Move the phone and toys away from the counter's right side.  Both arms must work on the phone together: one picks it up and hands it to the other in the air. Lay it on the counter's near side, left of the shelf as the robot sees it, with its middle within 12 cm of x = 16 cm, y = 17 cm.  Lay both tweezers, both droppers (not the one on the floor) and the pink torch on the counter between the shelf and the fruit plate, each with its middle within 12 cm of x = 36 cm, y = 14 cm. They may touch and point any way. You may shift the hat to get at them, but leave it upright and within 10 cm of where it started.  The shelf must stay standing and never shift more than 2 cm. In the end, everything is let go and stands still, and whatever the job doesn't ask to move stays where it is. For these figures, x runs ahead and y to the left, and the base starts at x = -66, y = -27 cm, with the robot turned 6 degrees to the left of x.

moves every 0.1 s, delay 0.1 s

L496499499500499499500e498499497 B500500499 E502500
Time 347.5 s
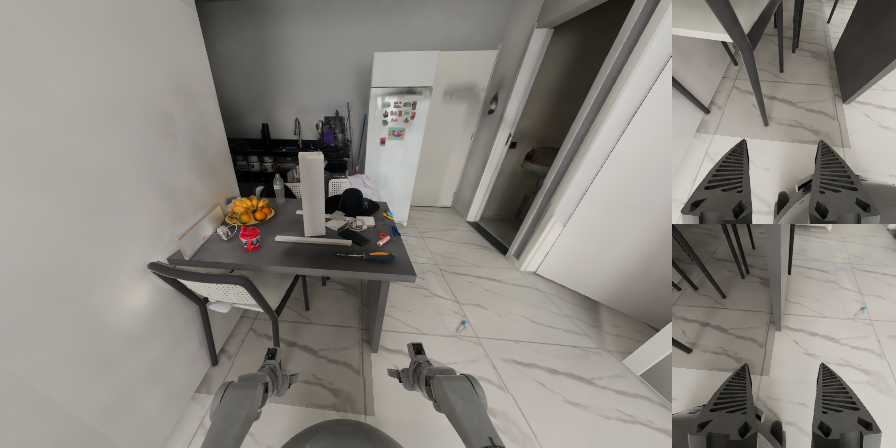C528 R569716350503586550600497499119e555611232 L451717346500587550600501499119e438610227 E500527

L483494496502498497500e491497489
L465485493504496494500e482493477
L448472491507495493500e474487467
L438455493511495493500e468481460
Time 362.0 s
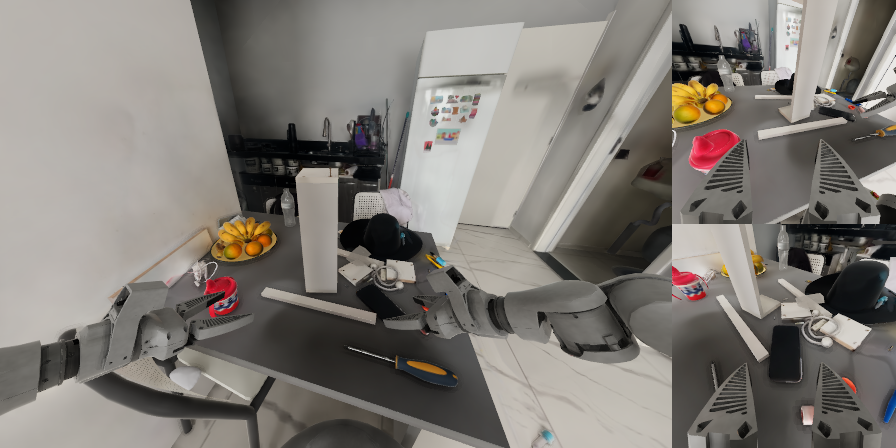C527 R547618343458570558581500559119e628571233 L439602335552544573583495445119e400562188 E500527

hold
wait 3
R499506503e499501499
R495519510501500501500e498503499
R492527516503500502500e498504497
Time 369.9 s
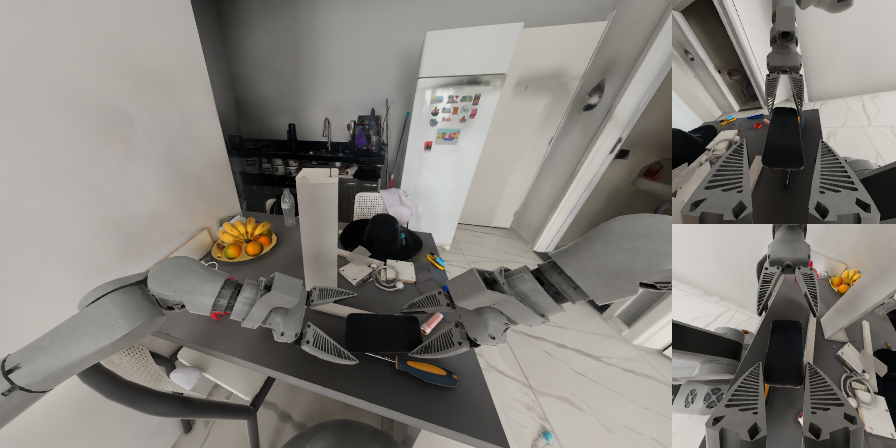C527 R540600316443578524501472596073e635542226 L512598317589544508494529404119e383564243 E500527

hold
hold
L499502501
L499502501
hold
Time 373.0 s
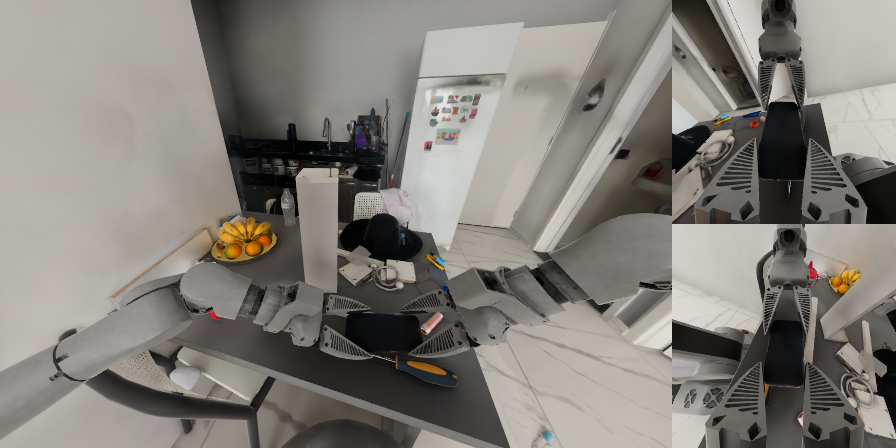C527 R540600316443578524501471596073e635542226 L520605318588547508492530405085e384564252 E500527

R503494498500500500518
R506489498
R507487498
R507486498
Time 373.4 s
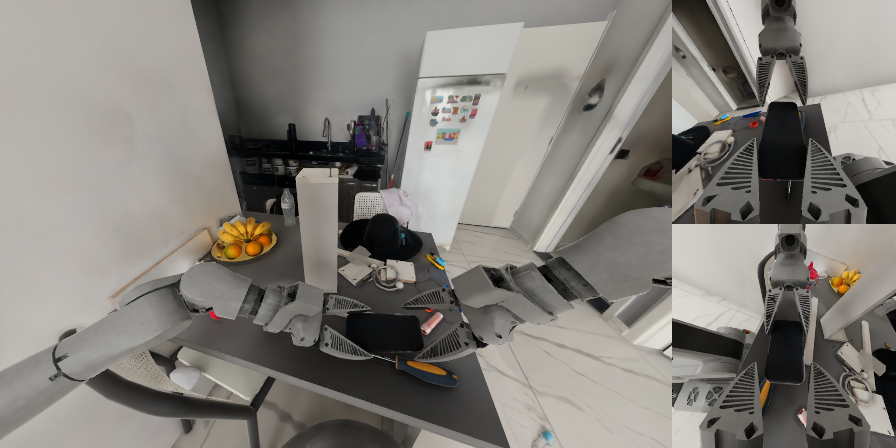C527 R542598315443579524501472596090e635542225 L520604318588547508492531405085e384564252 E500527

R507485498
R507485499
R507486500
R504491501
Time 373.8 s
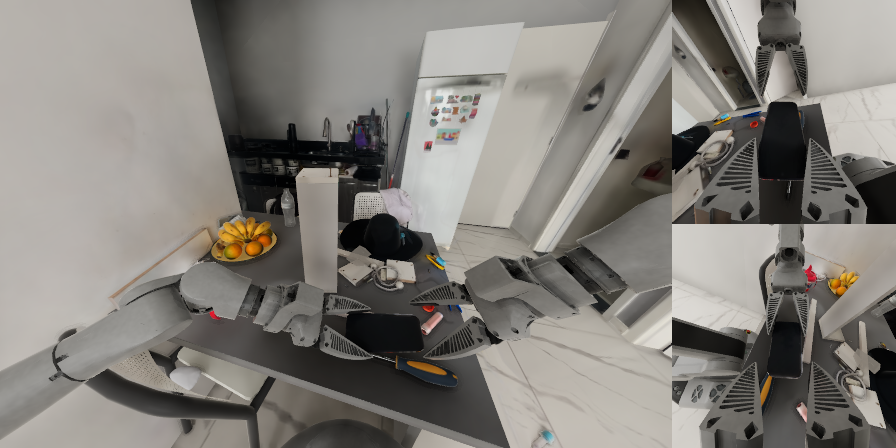C527 R545592313443579523501472596090e635542223 L520604318588547508492530405085e384564252 E500527

R501496501
R500498501
R500498501
R500498501
R500498501
hold
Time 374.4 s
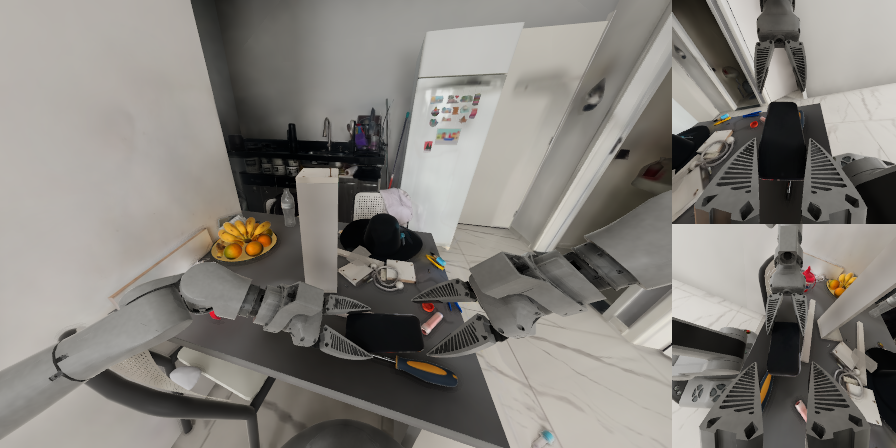C527 R545591314443578524501472596090e635542222 L520604318588547508492530405085e384564251 E500527

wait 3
L499500502499499499490e500501499
L495497508498496499490e500502495
L489494516496491499490e500503489
L482494521494487499490e499503483
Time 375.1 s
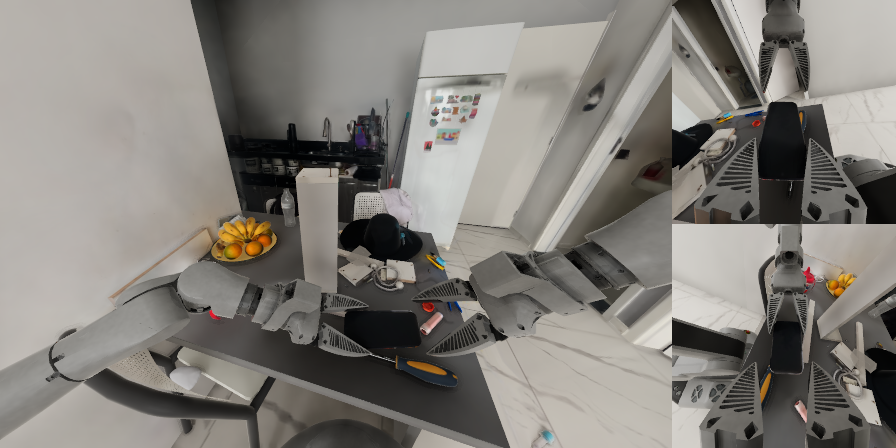C527 R545591314443578524501471596090e635542222 L518603321588546511497529404085e383564250 E500527

L474496523492484499490e499503477
L465500523490481499490e499503472
L458505520488479499490e500502467
L451510515486478500490e500500465
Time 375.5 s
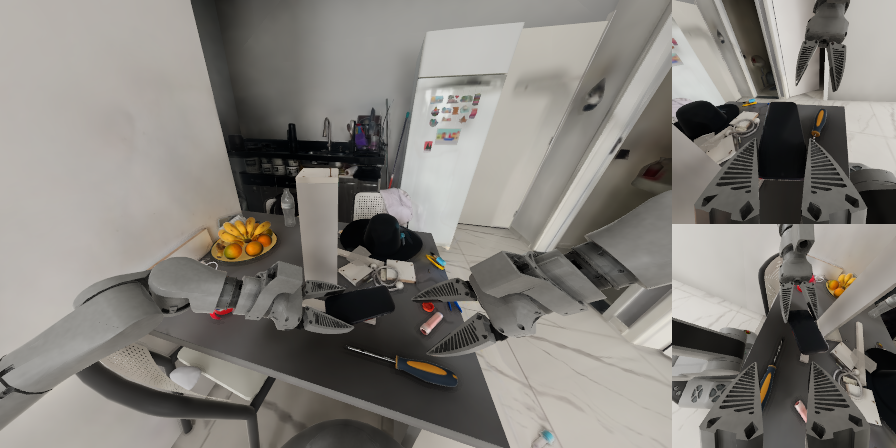C527 R545591314443578524501471596090e635542222 L506600332584547527521519404085e383565241 E500527

L445515509485478502490e501497464
L441519502485479503490e502495463
L441522494486480503490e502493463
L443522488487482504490e503491464
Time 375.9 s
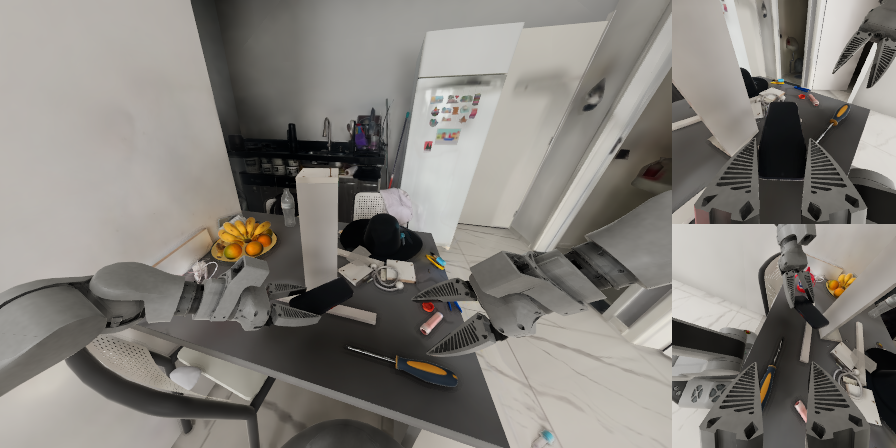C527 R545591314443578524501471596090e635542222 L482604336572555543549503413085e383563227 E500527

L449522483487484504490e503490469
L457519483489487504490e503490475
L468515485491491503490e503492482
L480510489495494502490e502495488
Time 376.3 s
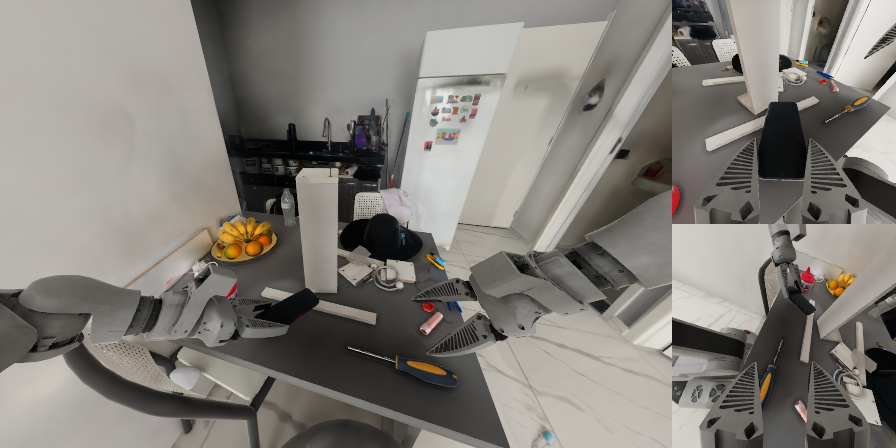C527 R545591314443578524501471596090e635542222 L463610331559565547566494425085e384560215 E500527

L492505495498497501490e501498494
L499503498
hold
hold
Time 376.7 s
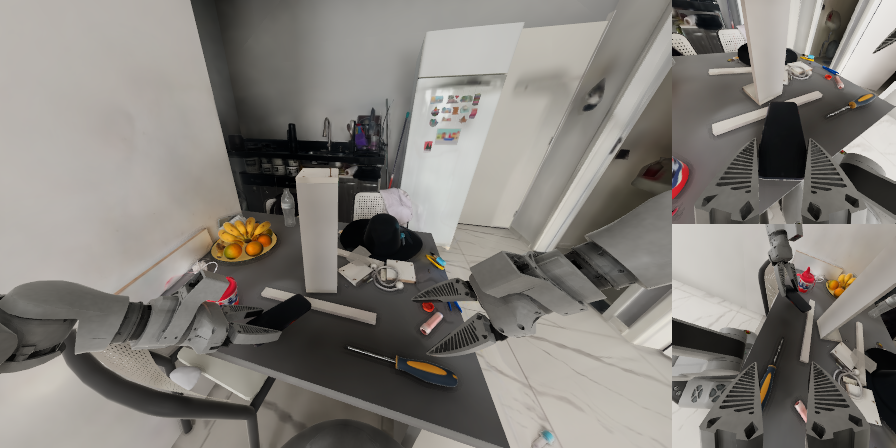C527 R545591314443578524501471596090e635542222 L459612329557568547569492428085e385558212 E500527

hold
Le500499499
L499503503501499501490e500496497
L498505506502497501490e500493494
L498506508504495501490e500490491
L498506508504493501490e500487488
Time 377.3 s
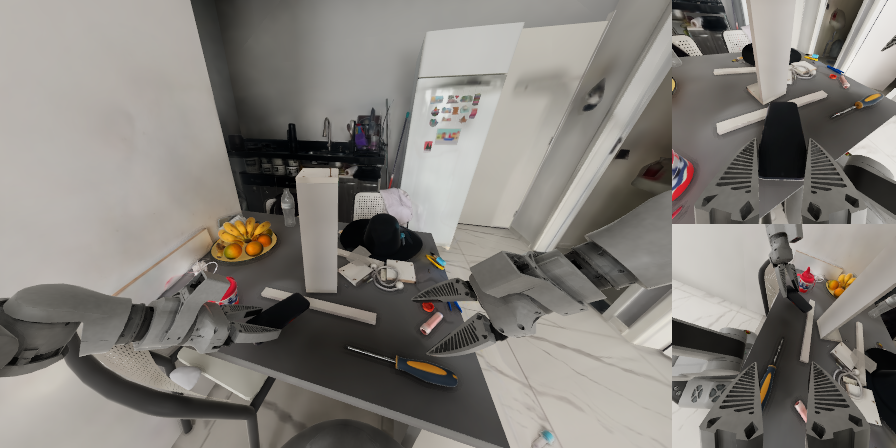C527 R545591314443578524501471596090e635542222 L458614331554567551572495431085e385556212 E500527

L496506508504491500490e500484488
L493506509504489500490e500482488
L490507508504487500490e499480489
L487507507503486500490e499479490
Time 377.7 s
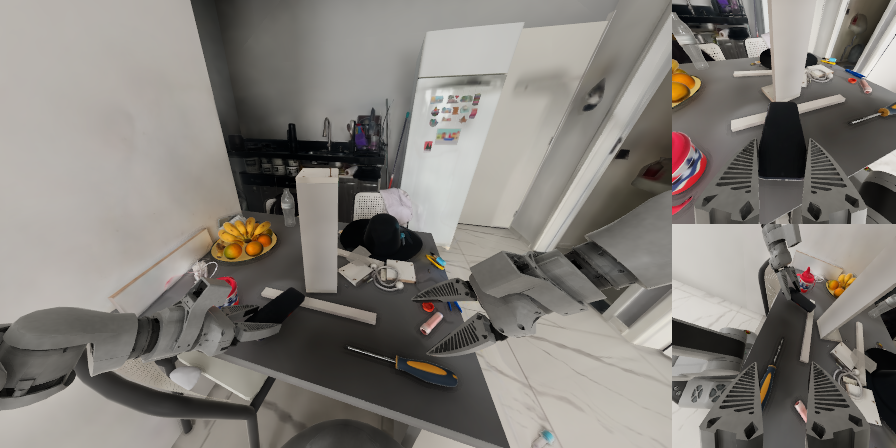C527 R545591314443578524501471596090e635542222 L455616336545564562582499442085e385550207 E500527

L483507504502485500490e499479492
L479506501501485500490e499479493
L478507498500485500490e499480495
L478508496499486500490e499482497
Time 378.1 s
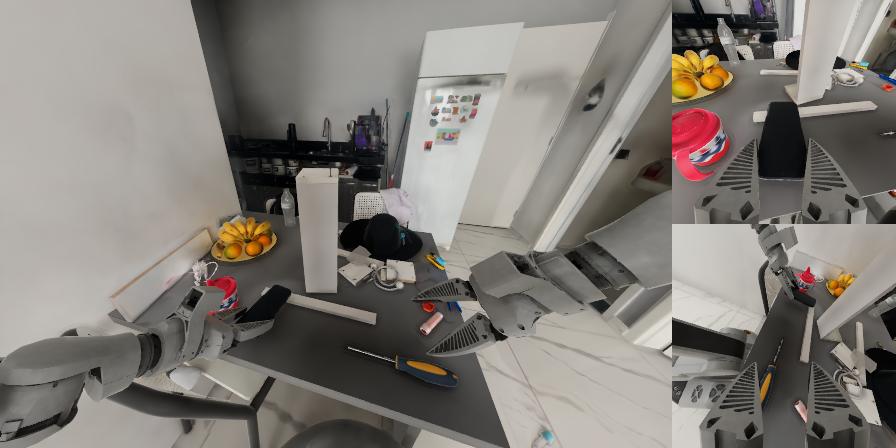C527 R545591314443578524501471596090e635542222 L445619338527563573593501464085e384542204 E500527

L481507494498488500490e499485498
L484505495499490500490e500489498
L491503497500494500490e500493499
L498501498e500497499
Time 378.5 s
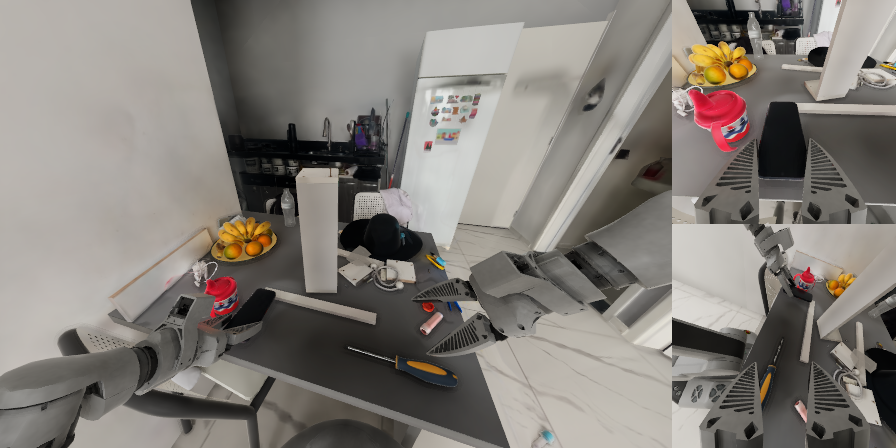C527 R545591314443578524501471596090e635542222 L439621337517564575597501477085e384538203 E500527

hold
hold
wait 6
L499507501e499502502
L499521500e498506506
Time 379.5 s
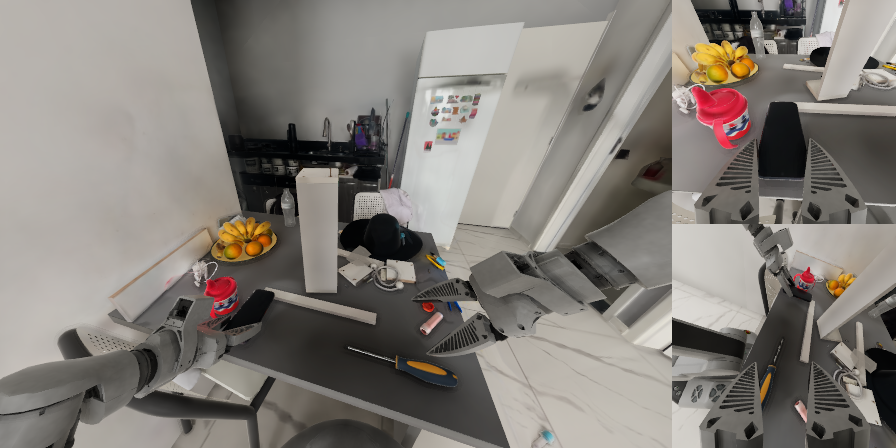C527 R545591314443578524501471596090e635542222 L439622336517564575598500478085e384537203 E500527

L498524501e498507508
L499512501e498504505
L499502502
hold
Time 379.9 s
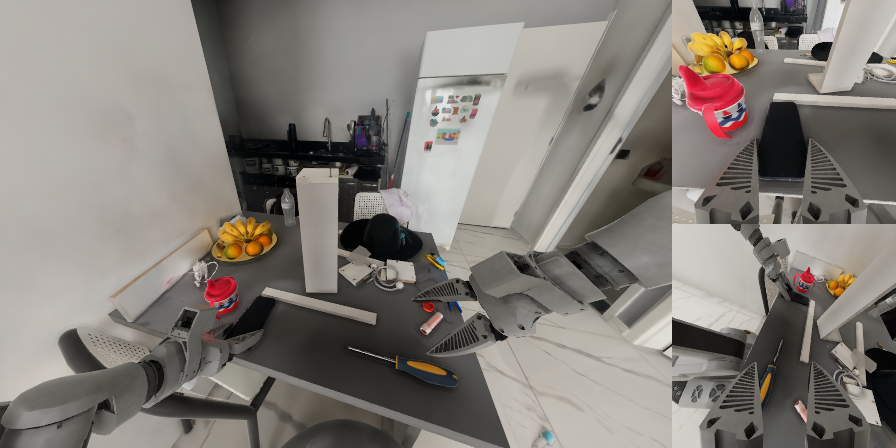C527 R545591314443578524501471596090e635542222 L439628336516564575598500479085e384539205 E500527

hold
hold
L500500501500501500516
L500499500500501500516
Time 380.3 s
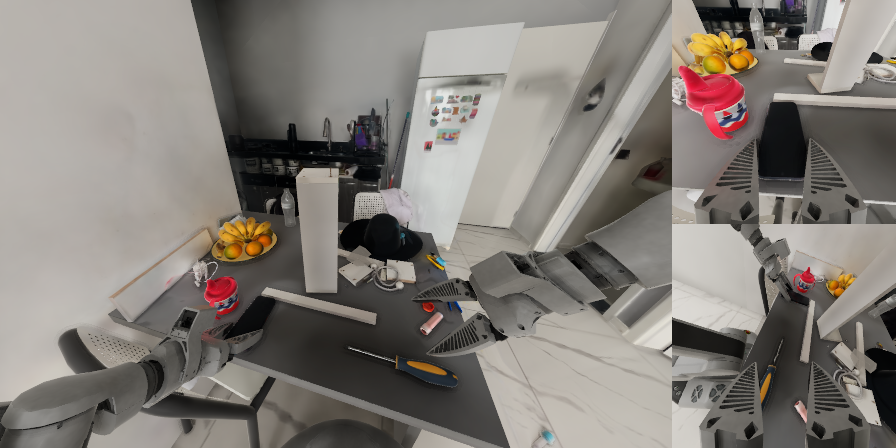C527 R545591314443578524501471596090e635542222 L439628336517564575598500478085e384539204 E500527

L500494497500500500515
L500490494
L501490491
L500491490
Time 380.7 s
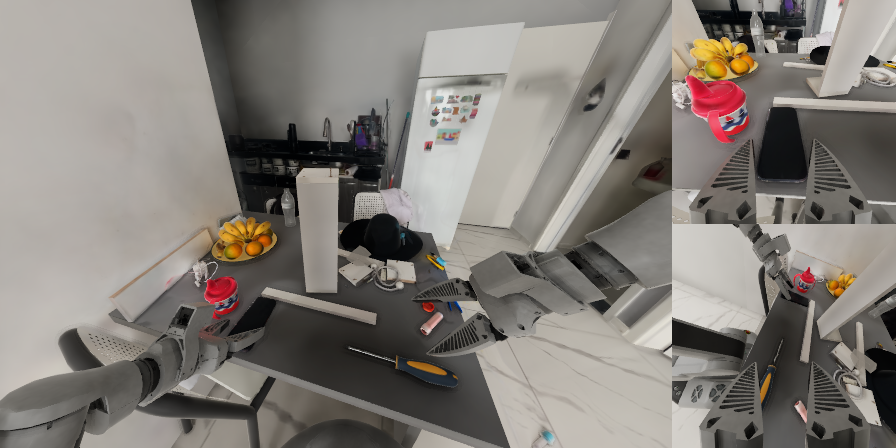C527 R545591314443578524501471596090e635542222 L439625336517563576598500478099e384538202 E500527

L501491490
L502490489
L503490489
L502494491
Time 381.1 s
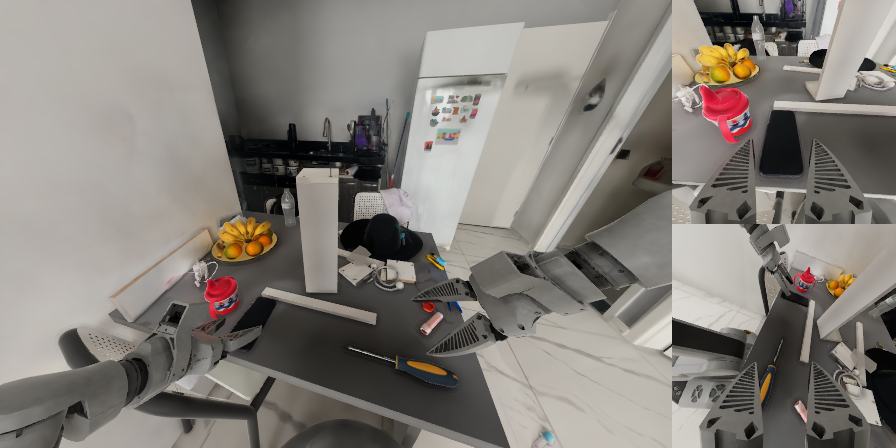C527 R545591314443578524501471596090e635542222 L439619333516563576598501479099e386535198 E500527

L501500495
L501502497e499495502
L501502497e498496503
L501502499
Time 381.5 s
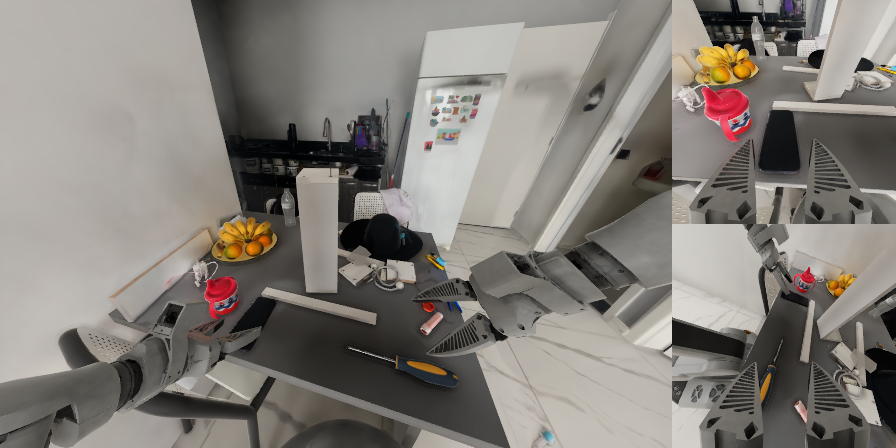C527 R545591314443578524501471596090e635542222 L439618331517563576598500478099e387533196 E500527

L500501499
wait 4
R501499503500501501500e500501500
R504497512501504502500e499505500
R510495525502509504500e499510500
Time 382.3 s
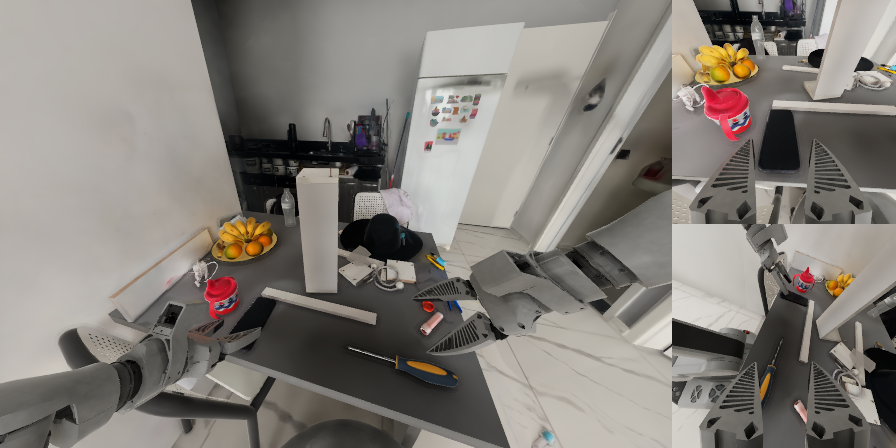C527 R545591315442578525502471596090e635542222 L439618331517564575598500478099e387533197 E500527

R517492538503513506500e498514500
R525489549505517508500e497519501
R532487557505520509500e496523502
R540486563505522510500e496526506
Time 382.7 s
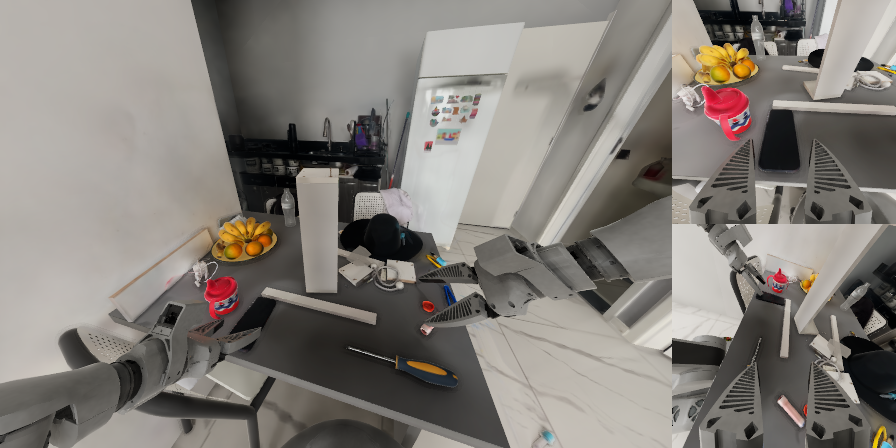C527 R552588330441571539523468592090e634549222 L439618331517564575598500478099e387533197 E500527

R547488566505524511500e495529509
R553490567505525512500e493532511
R557494567504525513500e492533516
R559499564503525513500e492532521
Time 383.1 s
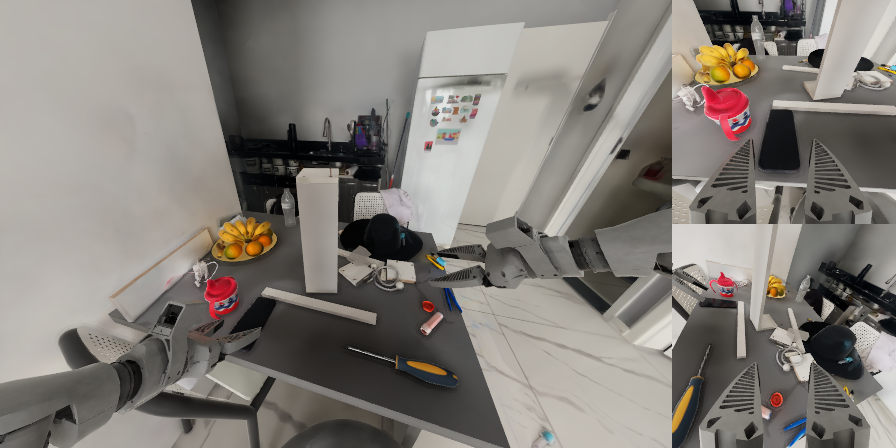C527 R574587359448558563560472575090e631562227 L439618331517564575598500478099e387533197 E500527

R559504562502524512500e491530525
R555510558500523511500e490528530
R550515554498521510500e490525534
R543519549497519509500e489522536
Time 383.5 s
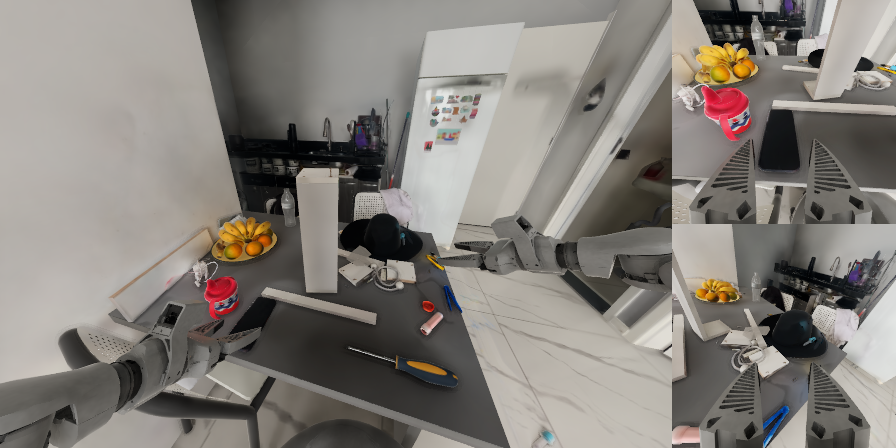C527 R592593379461552576582483554090e628572236 L439618331517564575598500478099e387533197 E500527

R537521545497517508500e489518536
R529522541496515506500e489514536
R523523536495513504500e490510536
R518520532495511503500e491506534
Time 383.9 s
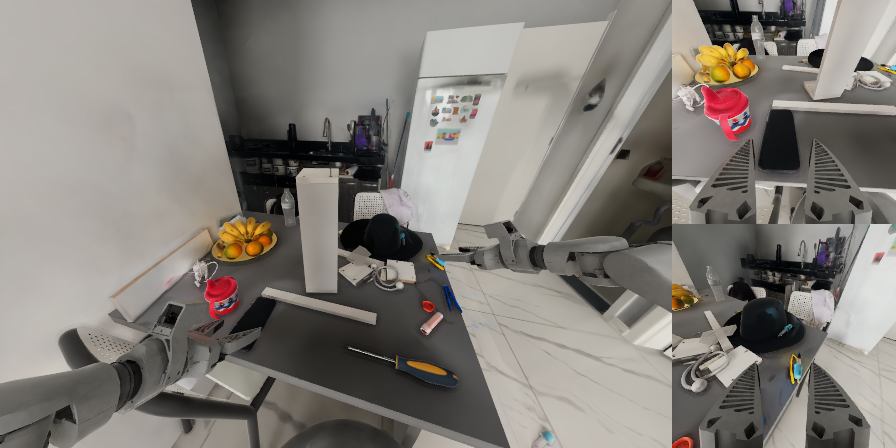C527 R606605395473555579594495535090e624579249 L439618331517564575598500478099e387533197 E500527

R514517527495509502500e492504531
R511514522496507501500e493502527
R507511517497505500500e494500522
R505509511497504500500e496499516
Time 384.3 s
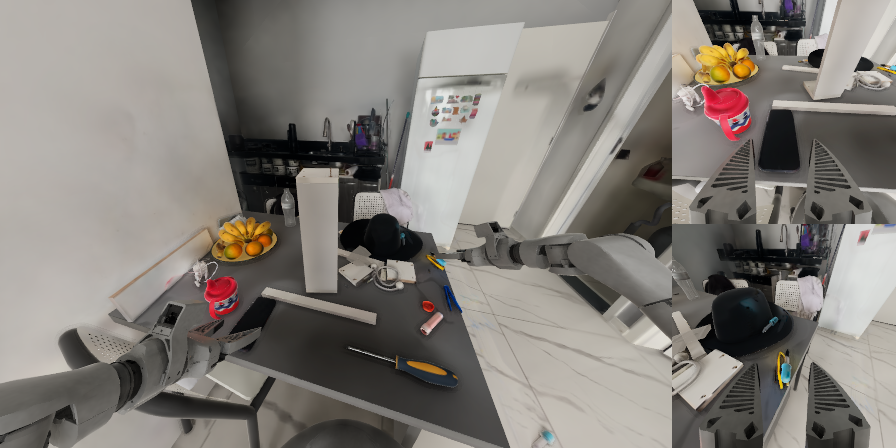C527 R610614405481559578597499524090e621581260 L439618331517564575598500478099e387533197 E500527

R503505506498502500500e497499511
R502502502e499499505
R501503500
R501504499
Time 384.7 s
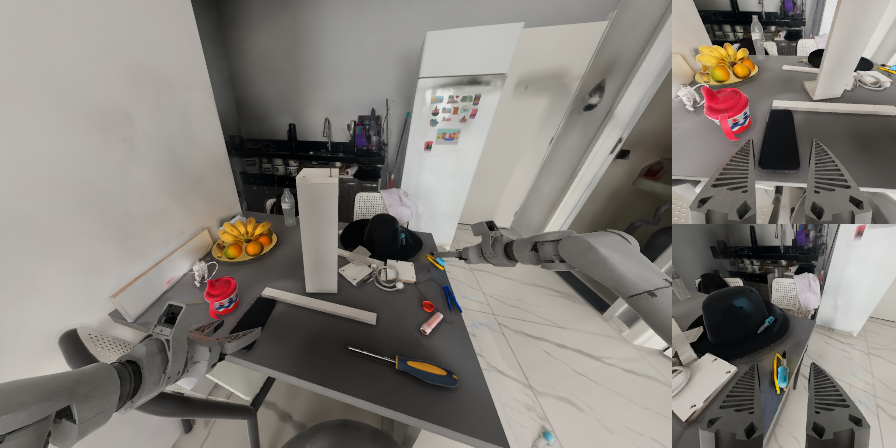C527 R611615407483560578598500522090e620581264 L439618331517564575598500478099e387533197 E500527

R501504498
R501504498
R501504498
R501503498
R501503499
R500502499
